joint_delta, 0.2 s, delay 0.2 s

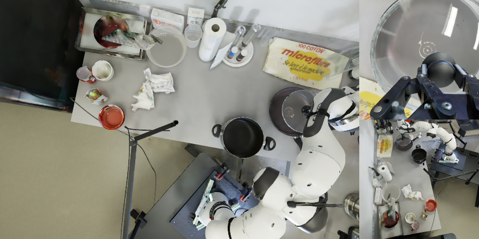R joints 25 45 -34 -73 23 113 -59, 741 24 191, 0 -4 -100, -77 63 -3, 46. Camera 212 496 1090, 3 3 -100, 66 -75 0

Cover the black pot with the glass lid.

R684264451139410627543460
